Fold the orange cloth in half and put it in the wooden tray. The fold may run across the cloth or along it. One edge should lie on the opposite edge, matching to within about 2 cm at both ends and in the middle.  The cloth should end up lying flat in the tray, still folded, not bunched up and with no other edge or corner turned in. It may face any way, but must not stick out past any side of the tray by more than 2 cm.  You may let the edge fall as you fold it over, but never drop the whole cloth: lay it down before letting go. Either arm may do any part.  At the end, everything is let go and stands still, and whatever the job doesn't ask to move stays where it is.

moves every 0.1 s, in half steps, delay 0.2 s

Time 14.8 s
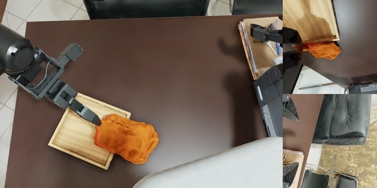C571 R591660368472559576594500534093e586647248 L467682289559572463561430463010e403596258

L464500506505496510491
L470498503505496508491
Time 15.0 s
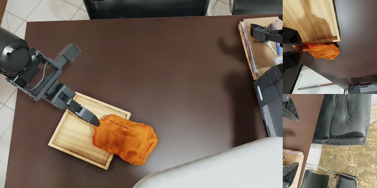C571 R591660368472559576594500534093e586647248 L465682289558574465564433462010e402595257

L470500503505496508491
L472496505505496508491
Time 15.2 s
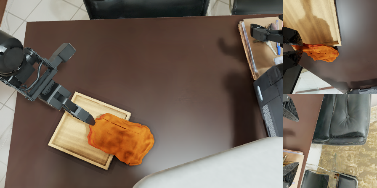C571 R591660368472559576594500534093e586647248 L463682290556576467565434462010e401593256

L473496509505498508491e491478495
L475496511505500508491e494474499
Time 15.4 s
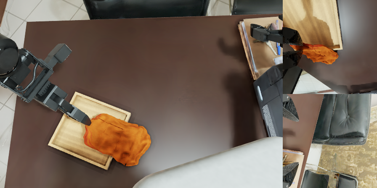C571 R591660368472559576594500534093e586647248 L459682290554578469569438462010e399592254

L471498509505500510491
L471498511505500510491
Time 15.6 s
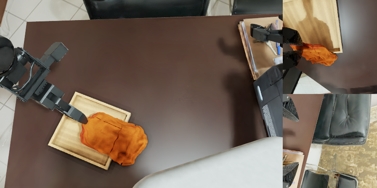C571 R591660368472559576594500534093e586647248 L456682291552580471570440461010e399590254

L471498511505500508491
L471498511505500510491
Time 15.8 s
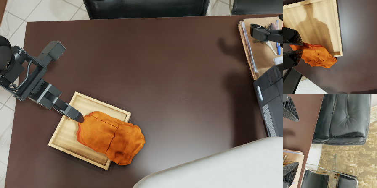C571 R591660368472559576594500534093e586647248 L454682292550582472572443460010e399589254

L477498507505498508491
L481498508505500506491
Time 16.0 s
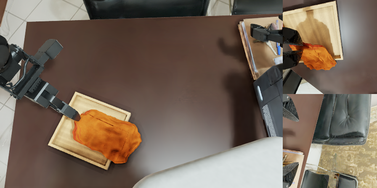C571 R591660368472559576594500534093e586647248 L451682293547584473574446459010e398589253

L475498511505500508491e498478500
L475496513505500510491e498474502
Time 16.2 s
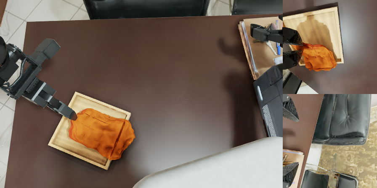C571 R591660368472559576594500534093e586647248 L449682294545586475575448459010e398588253

L469498511505500510491
L473498511505500508491
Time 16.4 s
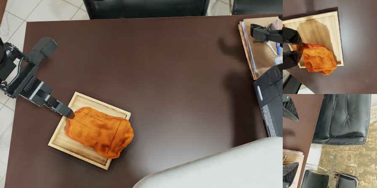C571 R591660368472559576594500534093e586647248 L445682296542588477577452458010e398586253

L473500511505500508491
L479500508505500508491
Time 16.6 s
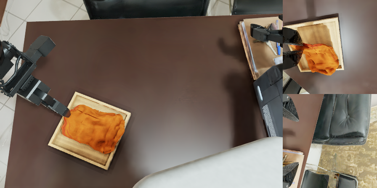C571 R591660368472559576594500534093e586647248 L443682296540589478578454457010e397585253

L479500506503500508491
L477502509503500508491e500484502
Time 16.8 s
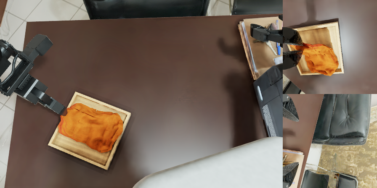C571 R591660368472559576594500534093e586647248 L441683298537591480579458456010e397584252

L475502511505500508491e500482502
L477502509505500508491
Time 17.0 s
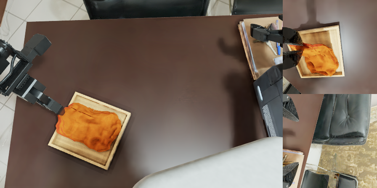C571 R591660368472559576594500534093e586647248 L439683298535592481580460456010e397584252

L481502508503500506491
L483502508503500506491
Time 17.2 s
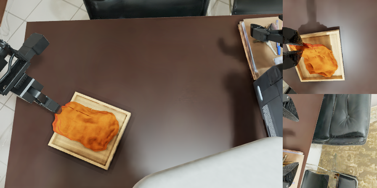C571 R591660368472559576594500534093e586647248 L436683299532593482582463456010e397582252

L487502507
L489502505502500504491
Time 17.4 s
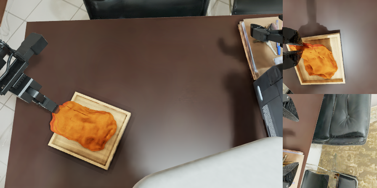C571 R591660368472559576594500534093e586647248 L434684300530594483582465455010e397582252

L489504505
L490504505502500504491
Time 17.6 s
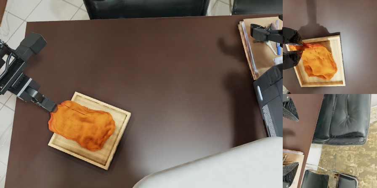C571 R591660368472559576594500534093e586647248 L432684301529594484583467455010e397582252

L490504505e500486502
L492504503502500502491e500486502
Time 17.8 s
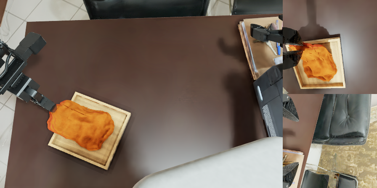C571 R591660368472559576594500534093e586647248 L431685301527595485583469454010e397581252

L488502503
L490502503502500504491
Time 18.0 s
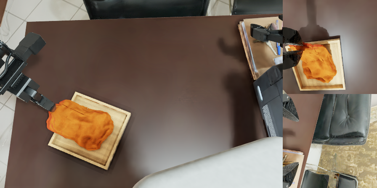C571 R591660368472559576594500534093e586647248 L430685302527595485584470454010e397581253

L492502505
L494502503502500502491
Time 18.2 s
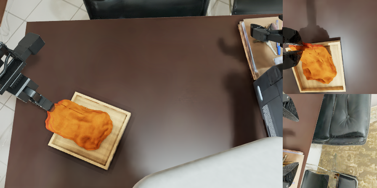C571 R591660368472559576594500534093e586647248 L429686302526596486584470454010e397580253

L492502503
L492502503
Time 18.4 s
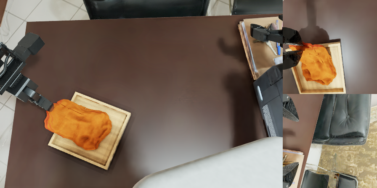C571 R591660368472559576594500534093e586647248 L429686302525596486584472454010e397580252

L494502503500500502491
L492504503
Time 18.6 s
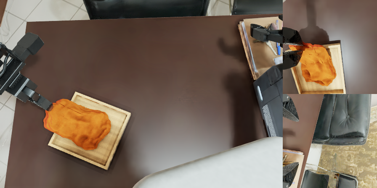C571 R591660368472559576594500534093e586647248 L428686303524596487584472454010e397580252

L494506503502500504491
L492506503
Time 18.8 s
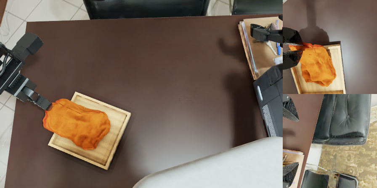C571 R591660368472559576594500534093e586647248 L427687303524596487584473454010e397580252

Le502490504
Le502490504
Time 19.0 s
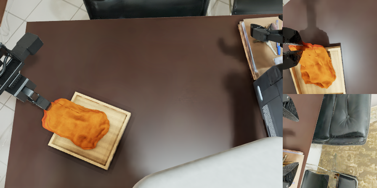C571 R591660368472559576594500534093e586647248 L426687303522597488585475454010e397580252

hold
hold
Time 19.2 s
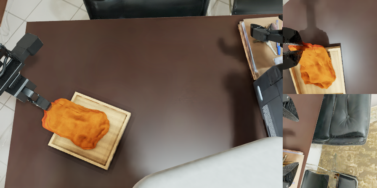C571 R591660368472559576594500534093e586647248 L426688303522597488585474454010e397580253

hold
hold
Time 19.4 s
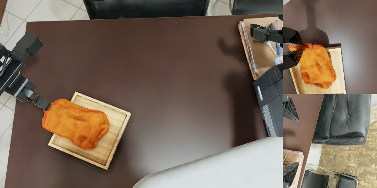C571 R591660368472559576594500534093e586647248 L426687303522597488585475454010e397579253

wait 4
L506496497500500504491
L510494497503500508491
L519490494505498510491
L523486491507498513491
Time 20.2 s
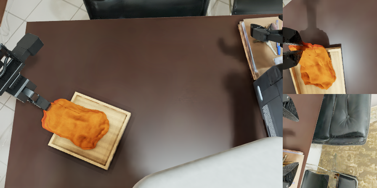C571 R591660368472559576594500534093e586647248 L426687303520597488586477454010e397579253

L523484489507498513491
L515488494505500508491
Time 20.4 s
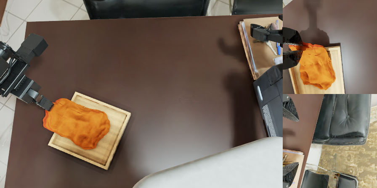C571 R591660368472559576594500534093e586647248 L428686302516598491587482454010e397579252

L513490495505498510491
L517488490507496513491
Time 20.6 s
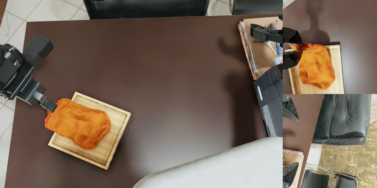C571 R591660368472559576594500534093e586647248 L431685302512599493588486455010e397578252

L525486489507498513491
L521488490505498513491e502482502
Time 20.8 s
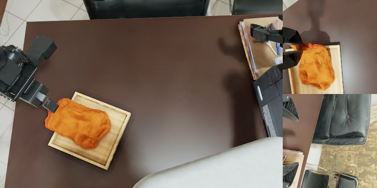C571 R591660368472559576594500534093e586647248 L433683301506600497589493456010e396578251

L521490490508498515491e505482506
L521490488508498517491
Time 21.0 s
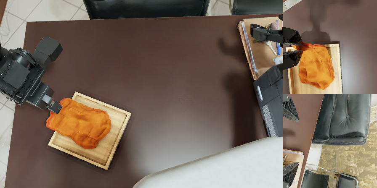C571 R591660368472559576594500534093e586647248 L435682300502600499590498457010e396577252

L526492483506498517491
L525494487506498515491
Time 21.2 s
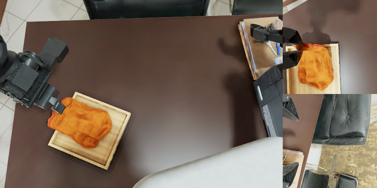C571 R591660368472559576594500534093e586647248 L437681299495600502591505459010e397575252

L525496487506498515491
L525498487508496517491
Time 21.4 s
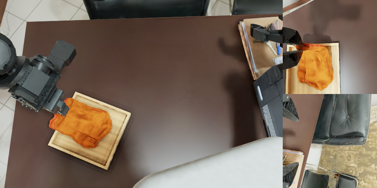C571 R591660368472559576594500534093e586647248 L439680299490599504591511460010e398575253

L529498485506498517491
L519500486503500512491
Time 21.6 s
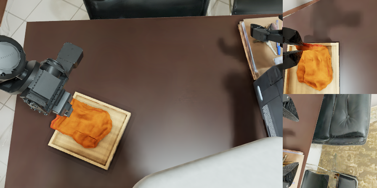C571 R591660368472559576594500534093e586647248 L442679298482598508591519463010e399574255

L519502486503500512491
L523504485506496515491
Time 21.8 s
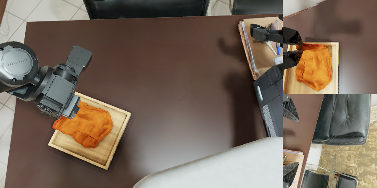C571 R591660368472559576594500534093e586647248 L443679297478597509590524464010e400574257

L530504483506496517491
L520504484501498512491
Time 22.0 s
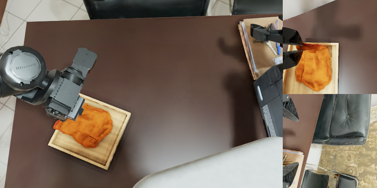C571 R591660368472559576594500534093e586647248 L445679297473596511590529466010e402574259

L521506486501500510491e532486531
L521506488504496514491e543482540
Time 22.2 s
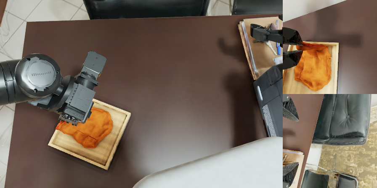C571 R591660368472559576594500534093e586647248 L448679295467594512588535468010e405574263

L525506485504498518491
L525508485506498517491
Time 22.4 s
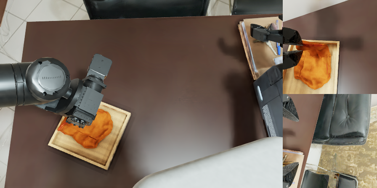C571 R591660368472559576594500534093e586647248 L450680295464592512588538471010e408573265

L526512483504498514491e559488542
L524514483501498510491e565480541
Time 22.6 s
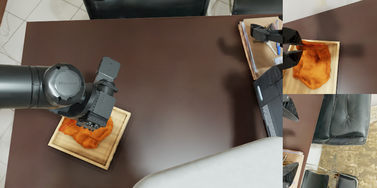C571 R591660368472559576594500534093e586647248 L452680294457589514585545473010e413573270

L517508492503498512491
L517510488501498510492
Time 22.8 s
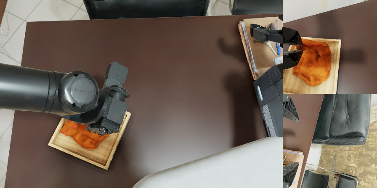C571 R591660368472559576594500534093e586647248 L455682292453587514584549475010e419572274

L517512488501498508492e557490528
L513508493501498506492e557476524
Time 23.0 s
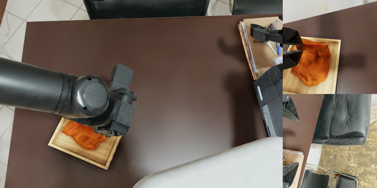C571 R591660368472559576594500534093e586647248 L456683291449585515582553477010e425571277

L508504497501500508492
L510508495501498506492
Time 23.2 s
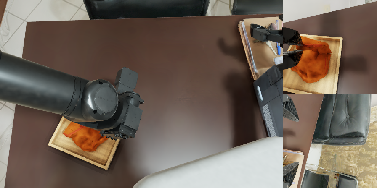C571 R591660368472559576594500534093e586647248 L458684290448584514581554478010e429570279

L511510495e542492514
L511508495500500504492e543486511
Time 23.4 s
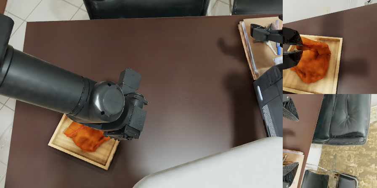C571 R591660368472559576594500534093e586647248 L459684290445582514580557479010e434569281

L504502500503500506492
L506506497
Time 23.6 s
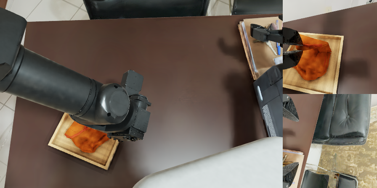C571 R591660368472559576594500534093e586647248 L460685290444582514579557479010e438569282

L506508495500498504492
L508506495
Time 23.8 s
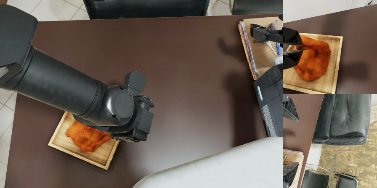C571 R591660368472559576594500534093e586647248 L461685290443581514579558480010e440569283

L509506493
L510506495500498502492
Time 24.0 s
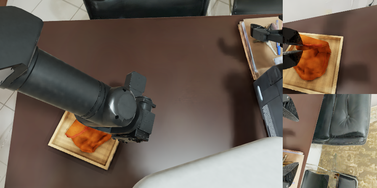C571 R591660368472559576594500534093e586647248 L461686289442580514578560481010e441569283

L508506495e519506506
L508506495500500502492
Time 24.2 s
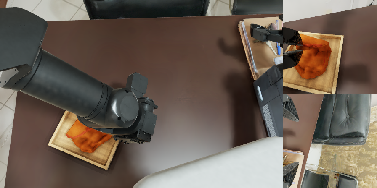C571 R591660368472559576594500534093e586647248 L462686289442580514578560481010e442570284

L506506497
L508506495500498504492
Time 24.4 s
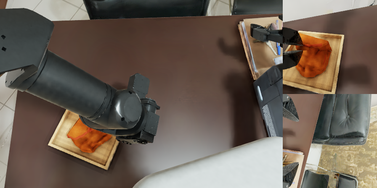C571 R591660368472559576594500534093e586647248 L463687289441580514578560482010e444571284

L508506495
L508506495
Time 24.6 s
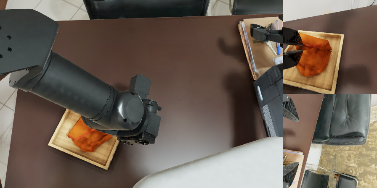C571 R591660368472559576594500534093e586647248 L463687288440579514577562483010e445571285

L504502498
hold
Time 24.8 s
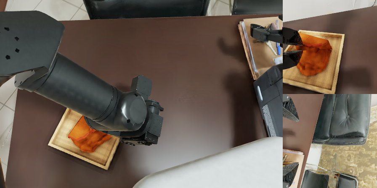C571 R591660368472559576594500534093e586647248 L464688288439578514577562483010e446572285

hold
hold
